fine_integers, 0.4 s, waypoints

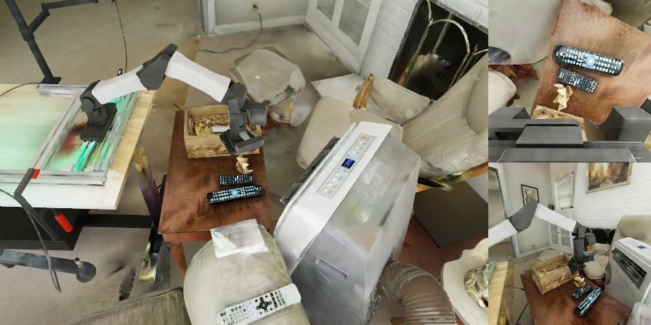R 491 -45 126, 4 -7 -100, -89 -45 0, 56. Camera 543 -869 943, -1 67 -74, 100 2 0
49050,-4525,12559,26428,-16198,1025,5591

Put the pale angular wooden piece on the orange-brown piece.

49393,-4440,14500,26496,-16223,1508,5582
